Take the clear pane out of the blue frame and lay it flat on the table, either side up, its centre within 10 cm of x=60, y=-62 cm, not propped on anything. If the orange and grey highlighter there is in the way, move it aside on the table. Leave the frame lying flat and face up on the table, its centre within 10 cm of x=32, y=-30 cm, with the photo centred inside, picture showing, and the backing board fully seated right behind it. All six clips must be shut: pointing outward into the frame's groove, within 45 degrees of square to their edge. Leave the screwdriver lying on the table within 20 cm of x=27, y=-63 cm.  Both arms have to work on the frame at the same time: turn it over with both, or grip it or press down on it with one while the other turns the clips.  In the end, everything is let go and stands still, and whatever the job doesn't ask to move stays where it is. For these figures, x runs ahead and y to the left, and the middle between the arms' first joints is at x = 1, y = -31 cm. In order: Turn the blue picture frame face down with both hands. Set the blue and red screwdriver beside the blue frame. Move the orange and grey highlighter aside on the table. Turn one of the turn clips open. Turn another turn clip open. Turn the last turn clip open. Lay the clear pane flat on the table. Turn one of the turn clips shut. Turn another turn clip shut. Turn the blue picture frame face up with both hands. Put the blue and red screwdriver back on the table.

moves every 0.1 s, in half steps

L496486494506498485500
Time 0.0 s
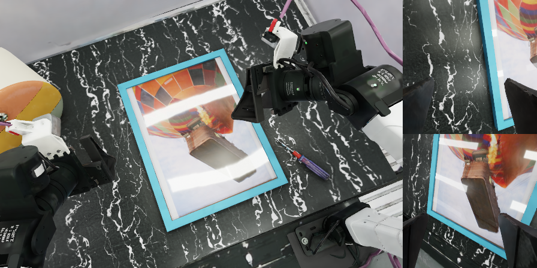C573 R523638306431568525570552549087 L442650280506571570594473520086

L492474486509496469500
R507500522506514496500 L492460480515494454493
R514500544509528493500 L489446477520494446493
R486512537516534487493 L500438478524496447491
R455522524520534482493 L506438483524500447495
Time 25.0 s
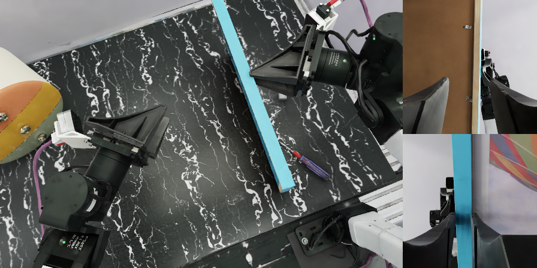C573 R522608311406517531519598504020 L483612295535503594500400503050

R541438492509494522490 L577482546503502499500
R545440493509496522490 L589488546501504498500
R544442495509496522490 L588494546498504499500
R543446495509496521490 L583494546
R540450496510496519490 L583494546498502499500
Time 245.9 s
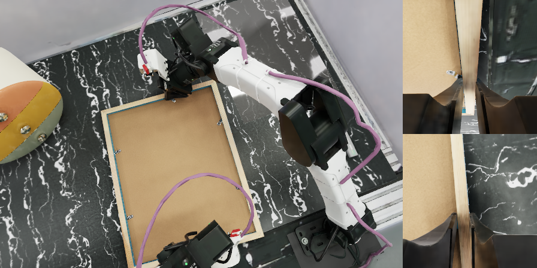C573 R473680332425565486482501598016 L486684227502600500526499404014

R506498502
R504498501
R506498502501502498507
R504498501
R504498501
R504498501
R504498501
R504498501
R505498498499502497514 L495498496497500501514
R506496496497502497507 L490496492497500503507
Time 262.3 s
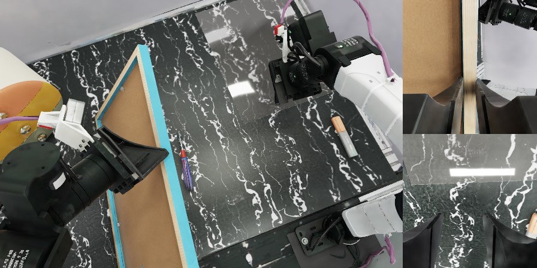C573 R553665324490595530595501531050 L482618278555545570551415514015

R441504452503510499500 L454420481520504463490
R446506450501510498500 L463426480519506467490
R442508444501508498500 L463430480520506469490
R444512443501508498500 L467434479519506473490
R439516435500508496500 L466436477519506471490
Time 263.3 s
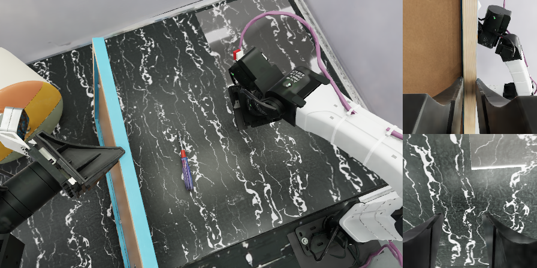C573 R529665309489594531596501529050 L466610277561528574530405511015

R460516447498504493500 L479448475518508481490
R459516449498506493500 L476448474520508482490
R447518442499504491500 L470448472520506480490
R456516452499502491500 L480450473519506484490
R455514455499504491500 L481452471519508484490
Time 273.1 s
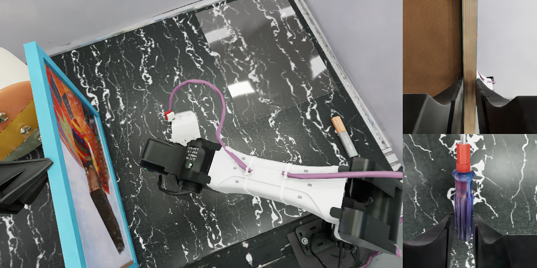C573 R495675279490594532596501527022 L441606272562502579501400502015

R606490501500488496490
R580506498498488493490
R571506499499488497490
R570502501500486500490
R590500499500486500490
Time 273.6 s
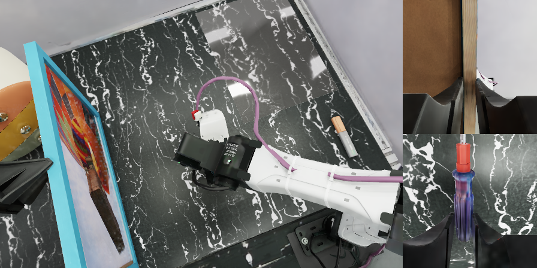C573 R512675279493595530595497532022 L441606272562502579501400502015

R570496501500488500490
R568498502500488500490
R571504499498486499490
R593510496497484497490
R572506495499486497490
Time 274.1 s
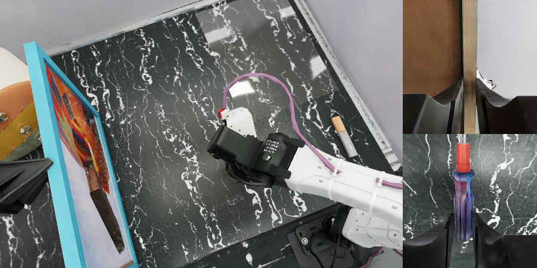C573 R527674280492595529593497535022 L441606272562502579501400502015

R568502495500484500490
R573506493496482499490
R595514491495480496490
R573510493497484497490
R572510491497480497490
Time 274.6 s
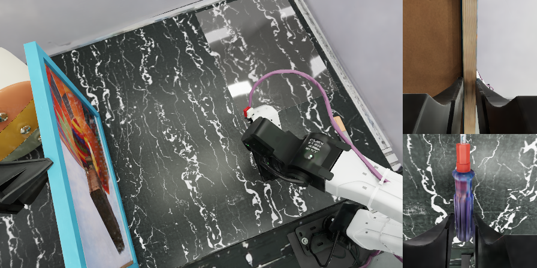C573 R539673281490595529592498540022 L441606272562502579501400502015

R575512488495478496490
R590516489493478495490
R590510506503488503490
R581506524510496508490
R568508530514502509490
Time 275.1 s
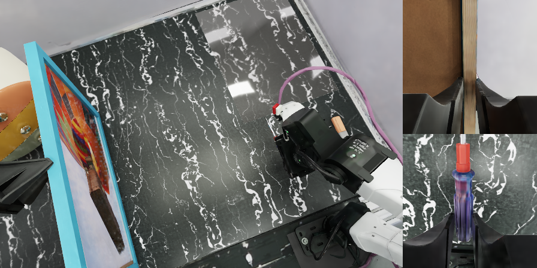C573 R556672284487594531591499541022 L441606272562502579501400502015

R558532517509504505490
R545558504501506503490
R532560495
R515554495
R499542502501496503490
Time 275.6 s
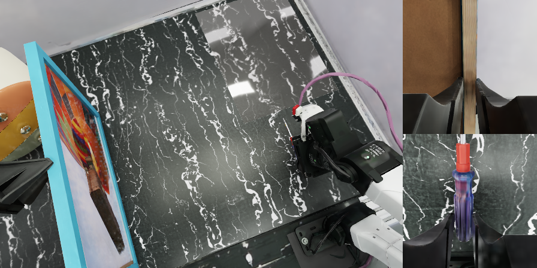C573 R565679284490594532594498535021 L441606272562502579501400502015

R494540500501494503490
R497542497
R498538493499496502490
R498534493
R498526495497496501490
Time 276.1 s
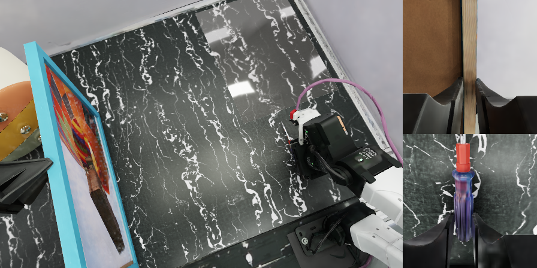C573 R565684283490594531594498535021 L441606272562502579501400502015

R498524495
R498520495
R498518495
R498518495499496502514
R498516495
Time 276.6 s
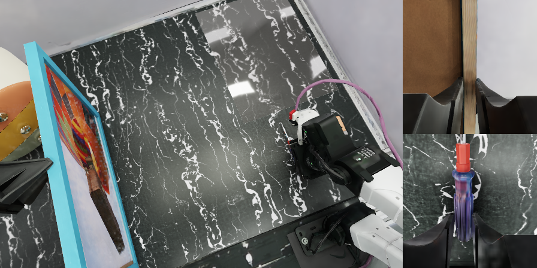C573 R565684284490595531593498536027 L441606272562502579501400502015

R498518493497496501515
R500518489
R504514482493498497508
R508506479491498496507
R513494471487500495505
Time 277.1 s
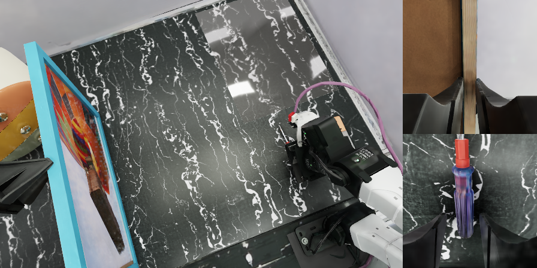C573 R566686282490595529593498536041 L441606272562502579501400502015

R521484456480502490500
R510450474489514496500
R496414500504524501500
R462386526521528512500
R442380534531528520500
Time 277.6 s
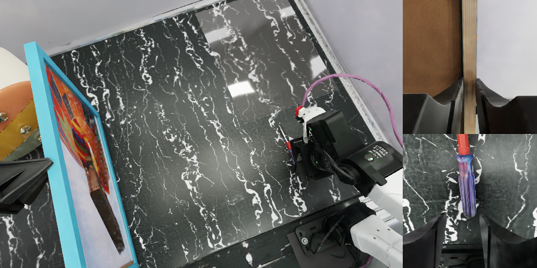C573 R563675282489594531595501530042 L441606272562502579501400502015

R431398519530524522500
R428416509528524523500
R427428502525524524500
R426430504526524527500
R422426509526524533500
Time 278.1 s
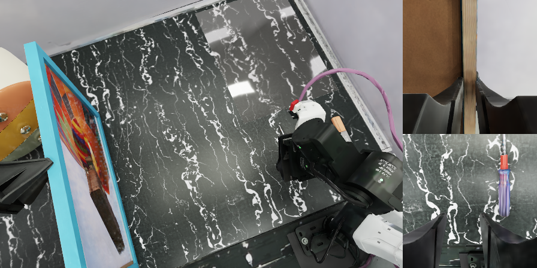C573 R548662282479587545596510526042 L441606272562502579501400502015

R418422514526524538500
R413416516526524544500
R408412517527522547500
R405410516524520550500
R403406515523520553500
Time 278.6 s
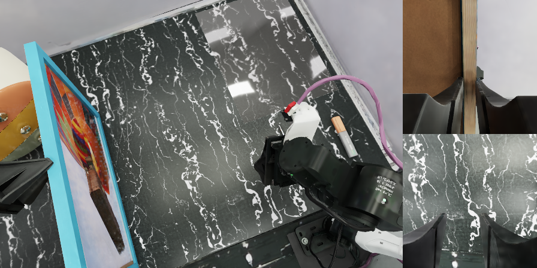C573 R535653281466577554594525524042 L441606272562502579501400502015

R403404515519518556500
R401402512517516558500
R400402510514514559500
R398398509511514562500
R399396507508512563500
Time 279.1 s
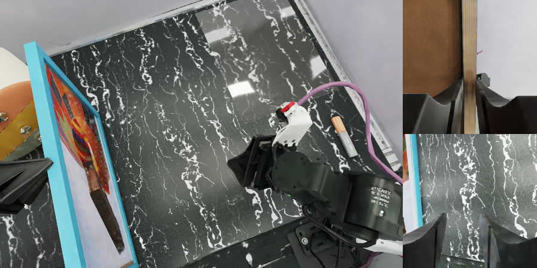C573 R519641280449561560585548523042 L441606272562502579501400502015

R400392505505510566500
R401390501503508567500
R403384498499506570500
R403382496497504571500
R405382497494504573500
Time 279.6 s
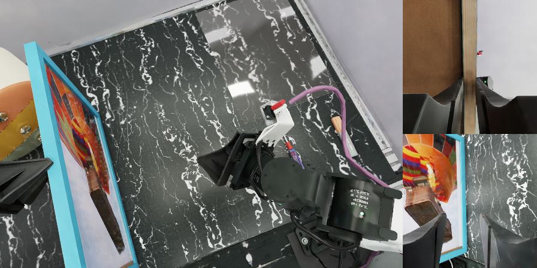C573 R502630279433544560566573520042 L441606272562502579501400502015

R407382493490500571500
R406380488488498572500
R408380485485494574500
R409378481483490575500
R411378480481488574500
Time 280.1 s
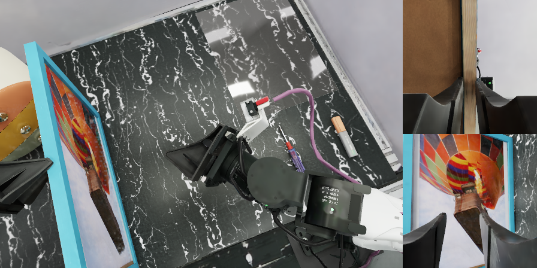C573 R487620278422526557540591512042 L441606272562502579501400502015

R413376480478488575500
R415386483481490568500
R417400488481492561500
R418420484487494546500
R424434480491496535500
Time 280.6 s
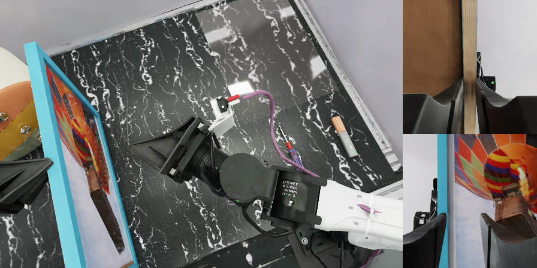C573 R472613278416512554516599502042 L441606272562502579501400502015

R432440477494496528500
R456444481496498522500
R467446486499500521500
R473450486499500519500
R470452482500500517500
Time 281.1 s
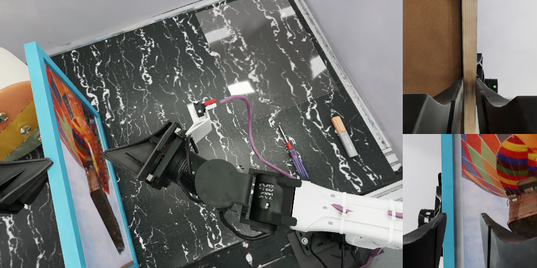C573 R464612275414510551512599501042 L441606272562502579501400502015

R470456482499498515500
R476458485499500515500
R478458485499500515500
R478460485500500513500
R478460485500500513500
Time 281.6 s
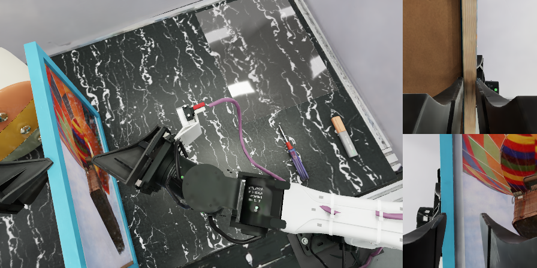C573 R460611273413510549511599501042 L441606272562502579501400502015

R481460489500500513500
R488462491500500513500
R492464493500500513500
R494462493500502513500
R494462493500502513500
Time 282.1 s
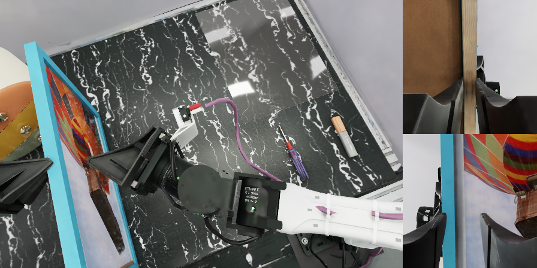C573 R458611272413509549511599501042 L441606272562502579501400502015

R494462493500502513500
R494466493500500513500
R497474497501500509500
R498488499
hold
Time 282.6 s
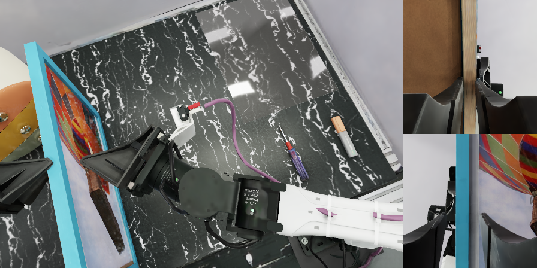C573 R458606272413504549506600501042 L441606272562502579501400502015

hold
hold
hold
R486502497500502500500
R470502493
R461502490
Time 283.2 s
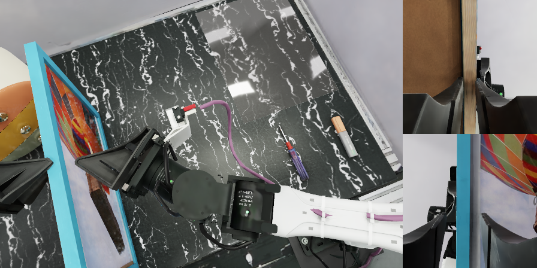C573 R455606271413504549505600501042 L441606272562502579501400502015

R464504489
R475502493
R480500497
R484498498
R485498499
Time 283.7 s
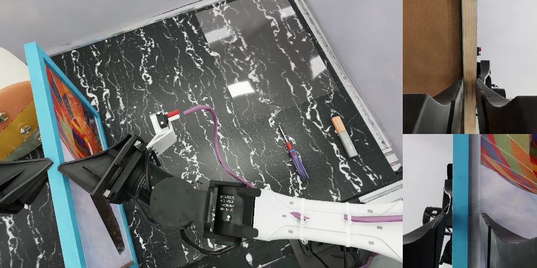C573 R449607269413504549506600501042 L441606272562502579501400502015

R487498495
R485498494499500502500
R484498492
R489500496
R494502498
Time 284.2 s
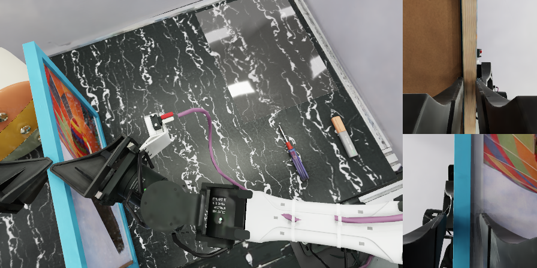C573 R447606269414504551505600501042 L441606272561502579501400502015

R496502494
R496502494 L501500496
R496500492
R496502492 L501500496
R496502492 L503500497
R498502495 L503500497
R498502495 L503500497
R498502495
R498502495
R498502495
R498502495
R498502495
R498502495
R498500495
R500502496
R499502497
hold
R497502497
R495500496
R497502497498498499492
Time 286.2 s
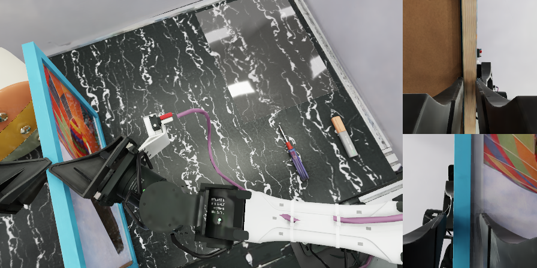C573 R447606269414503551505600501041 L441606272561502579501400502015

R497502497498498499492
R497500497500498500480
R499494497499498502485
R499494497499498502468
R500500496500498500476 L504500500
